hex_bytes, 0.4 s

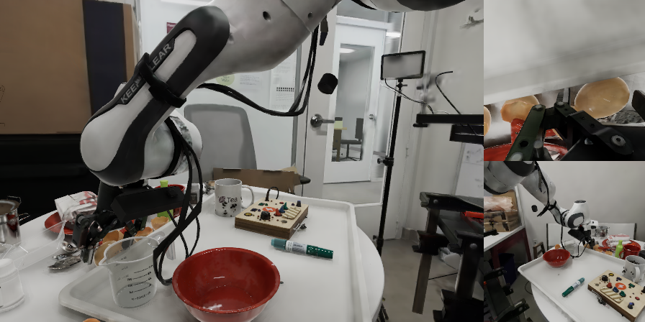R -266 285 497, -28 96 7, -55 -10 -83, 73. Camera 306, 0 18 98, 100 -2 0

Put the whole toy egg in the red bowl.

7EC8038157FD7F9804994
